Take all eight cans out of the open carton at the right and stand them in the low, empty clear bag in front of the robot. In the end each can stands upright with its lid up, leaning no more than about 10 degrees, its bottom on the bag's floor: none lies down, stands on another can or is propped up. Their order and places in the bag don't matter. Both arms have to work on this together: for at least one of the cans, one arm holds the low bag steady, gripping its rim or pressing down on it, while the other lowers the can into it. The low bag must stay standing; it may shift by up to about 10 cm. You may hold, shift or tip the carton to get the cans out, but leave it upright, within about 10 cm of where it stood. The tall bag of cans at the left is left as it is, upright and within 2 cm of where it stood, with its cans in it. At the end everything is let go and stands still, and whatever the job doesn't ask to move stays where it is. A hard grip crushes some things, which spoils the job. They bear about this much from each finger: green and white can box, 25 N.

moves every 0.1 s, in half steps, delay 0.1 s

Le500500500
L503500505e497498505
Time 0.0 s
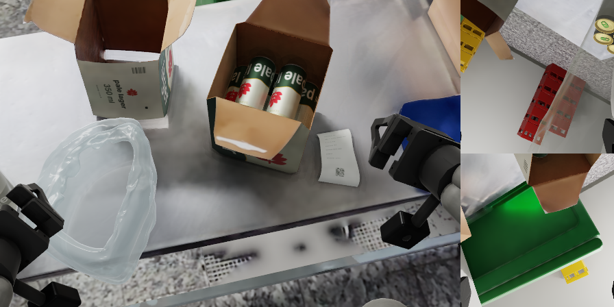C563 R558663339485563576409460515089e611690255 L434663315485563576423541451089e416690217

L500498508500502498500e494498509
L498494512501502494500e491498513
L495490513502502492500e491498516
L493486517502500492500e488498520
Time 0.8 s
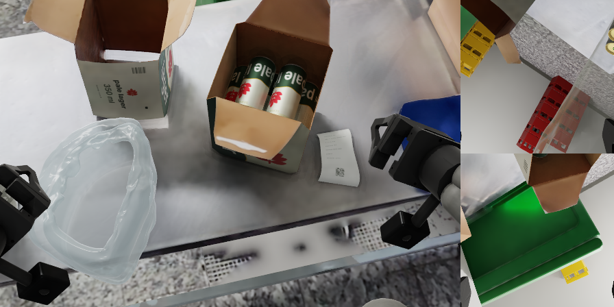C563 R558663339485563576409460515089e611690255 L432661320494565576426549453089e413690222

L492476531501502486500e481490535
L493476533501504486500e480488539
L493476535501504486500e482486541
L496476538499504485500e482484541
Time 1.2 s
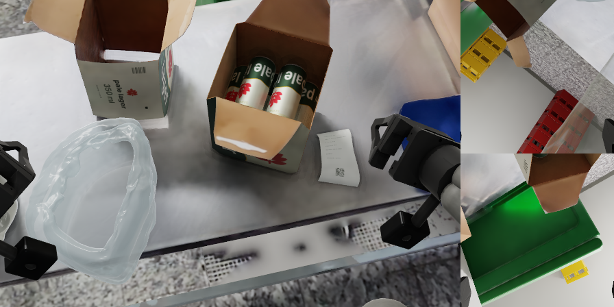C563 R558663339485563576409460515089e611690255 L430658327504565576432558455089e409688230

L500474539498504487500e481480543
L502474539496504487500e481476545
L506474540496506487500e483474546
L510474541495506487500e485470546
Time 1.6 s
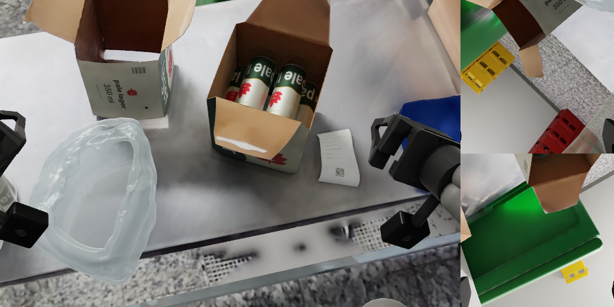C563 R558663339485563576409460515089e611690255 L431655334514566574437563455089e406685237

L516474540494506489500e485466546
L518474540492506490500e487462544
L523476539491506492500e489460543
L526478536491506494500e492456541
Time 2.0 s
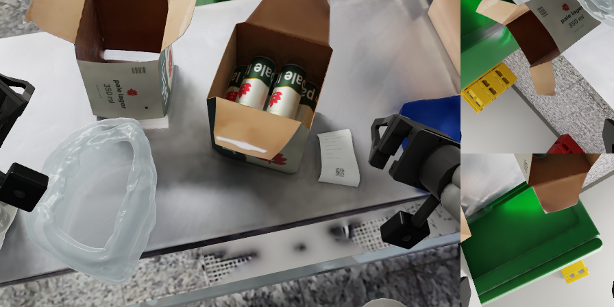C563 R558663339485563576409460515089e611690255 L435652344526569568442567454089e403679247

L530480533489508494500e494454540
L533482531487506495500e495450538
L535486527486506499500e497448534
L540488522485506501500e500446531
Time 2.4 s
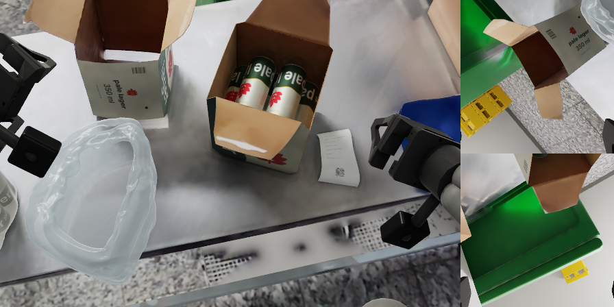C563 R558663339485563576409460515089e611690255 L442651351534574558443565451089e402670255

L539492520485504501500e503446527
L538496516485502503500e505446524
L536500511485502505500e506444520
L537506507484502507500e509444516
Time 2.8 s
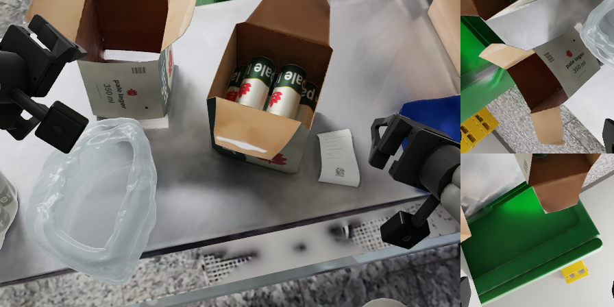C563 R558663339485563576409460515089e611690255 L450652355536580547441559445089e403660260

L534508503484502509500e512444513
L529512498484500511500e513444509
L524514495483498513500e513446505
L520518490483496513500e516448501
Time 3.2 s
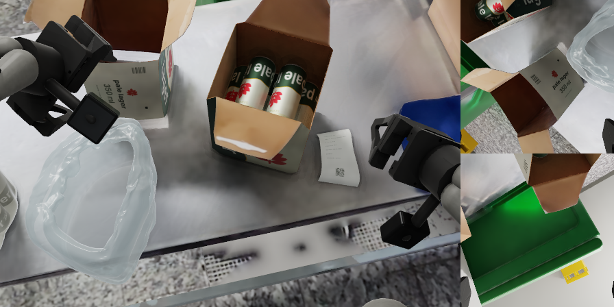C563 R558663339485563576409460515089e611690255 L457657355533588535438548438089e405650262

L515520489485496515500e517450497
L509522485487496516500e518452493
L504524482487494516500e516456491
L500524480487494516500e516458489
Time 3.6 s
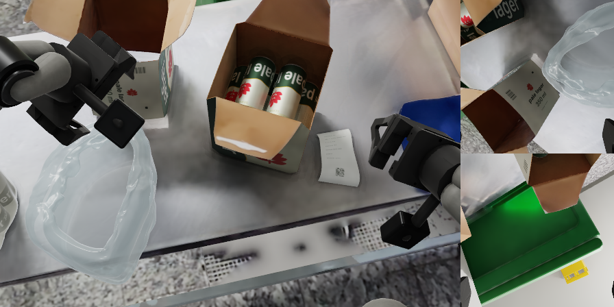C563 R558663339485563576409460515089e611690255 L461664352524594524435534432089e408641262

L494524480487492516500e519460487
L488524479489492516500e517462485
L486522479489492516500e517466485
L484522478491492516500e515470485
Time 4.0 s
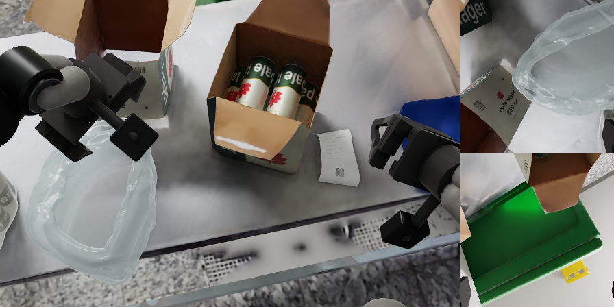C563 R558663339485563576409460515089e611690255 L461671347514598514436520426089e411634260

L480520480491492516500e515472485
L480518478491492515500e514476482
L478516479493492513500e511478484
L479512482496492511500e511482484
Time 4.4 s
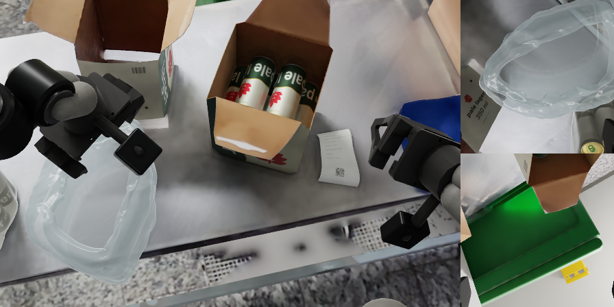C563 R558663339485563576409460515089e611690255 L458677343504600507438508422089e414629258

L479512484496492511500e509484485
L480508488496494509500e509486487
L484506491496494507500e506490489
L485502493499496506500e504492491
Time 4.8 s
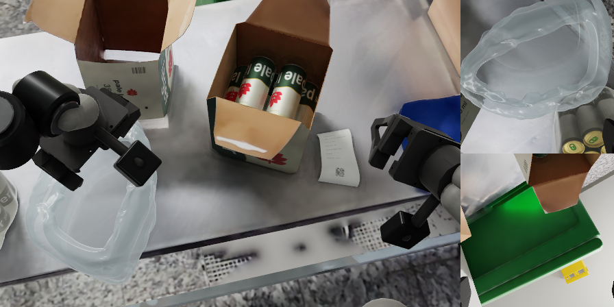C563 R558663339485563576409460515089e611690255 L455680340499600503441502420089e416626256

L489500494e504496493
L493500496e501498496
L496498499
L496500499
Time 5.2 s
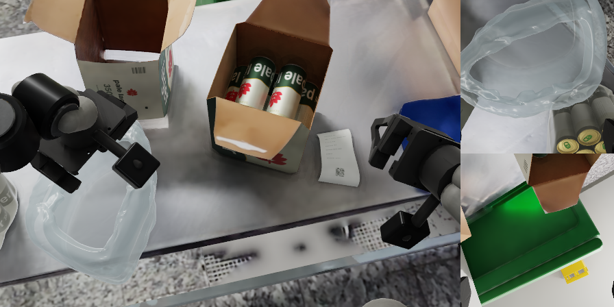C563 R558663339485563576409460515089e611690255 L454680339497600503442500419089e416626255

L496500499
L496500499
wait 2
R502498500e500500500
R505496505500500502500e500502502
R510492510501502506500e501504506
R515488515500504510500e500506510
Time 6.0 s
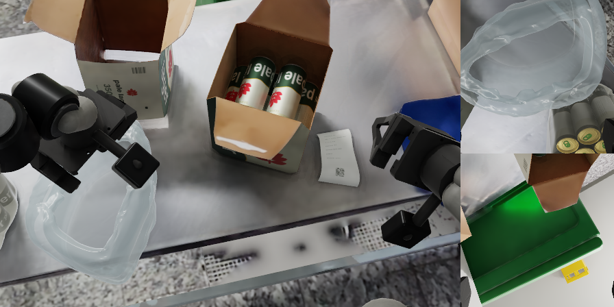C563 R559662339485563576410460515089e611690255 L454680339496600503442500419089e416626255

R521482518501504515500e500506512
R528476524501506516500e501508516
R533476529500508518500e500508520
R536474534500508520500e499508524
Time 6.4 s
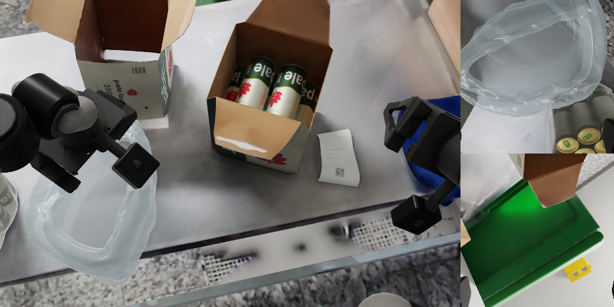C563 R561660342481562576414453517089e611691258 L454680339496600503442500419089e416626255

R542474537501508525500e499510526
R545474542499508526500e498510528
R546476544498506528500e497510534
R546478548498506528500e496508538
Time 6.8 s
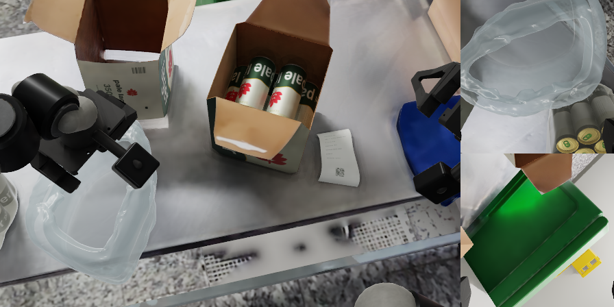C563 R570655351473559576425438522089e611693264 L454680339496600503442500419089e416626255

R545480552498508530500e496508540
R542484557496506532500e495506544
R537488560494504531500e494504550
R530492563492502531500e492502551
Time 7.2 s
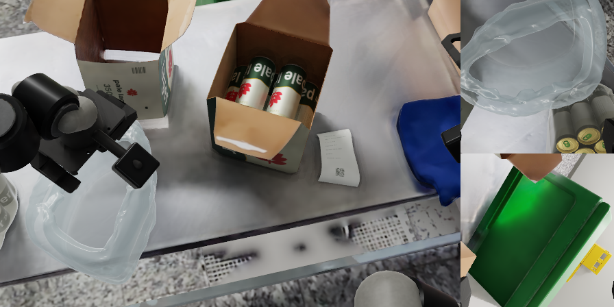C563 R578653362464556575441424528089e610695272 L454680339496600503442500419089e416626255

R521496567490502531500e491500555
R514502572488500530500e489498557
R502506572486498528500e486494558
R489508573485496525500e484490558
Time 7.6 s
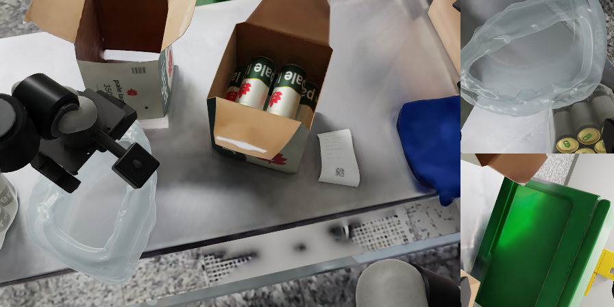C563 R581655376452553569458416535089e608694283 L454680339496600503442500419089e416626255

R475512575483494523500e482486560
R463516574482492521500e480482561
R447518571480490516500e476478560
R434520566479490512500e474474560
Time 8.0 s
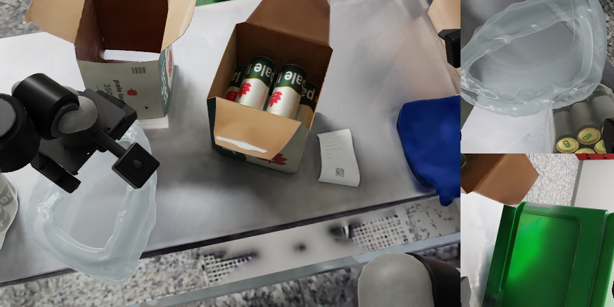C563 R577659390441553561469416544089e605692293 L454680339496600503442500419089e416626255

R420522562480488508500e472470558
R412524554479486504500e471464555
R405526546478486500500e469460553
R399524537478486496500e467456551
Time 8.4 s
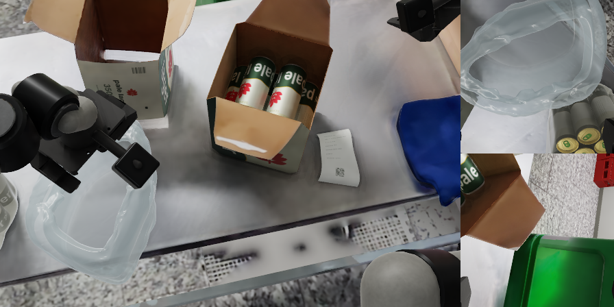C563 R559667403432560543469424557089e599685306 L454680339496600503442500419089e416626255

R396524528482486490500e466452546
R398528518482486486500e465450542
R404530511481488482500e464448538
R411532505484490476500e463446533
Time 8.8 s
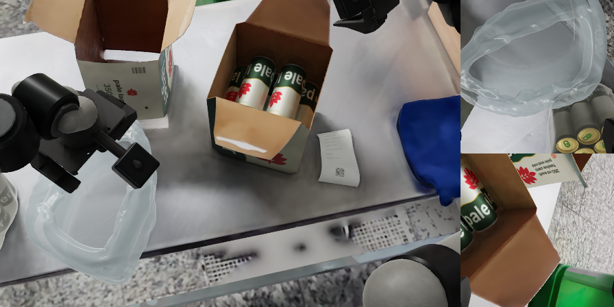C563 R538676408434571525457437564089e592676315 L454680339496600503442500419089e416626255

R417532498487488473500e464446529
R430534492489490471500e464444526
R443536491490492469500e465446520
R457536489492494468500e466446516
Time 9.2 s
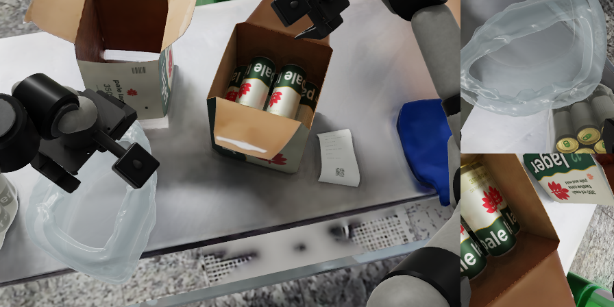C563 R522686407447584512441454567089e585666320 L454680339496600503442500419089e416626255

R469532490495496466500e467448512
R482530490499496465500e470450508
R491526492500498467500e471452504
R501522494500498467500e473454503
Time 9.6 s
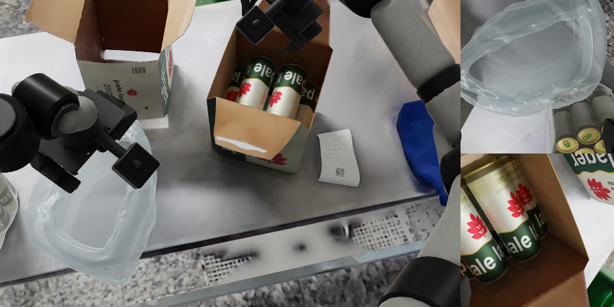C563 R517694404469595507430472566089e579656322 L454680339496600503442500419089e416626255

R511518496502500468500e473458501
R516512499504500470500e476460499
R520508500504500472500e478466498
R524504505505502475500e480470498
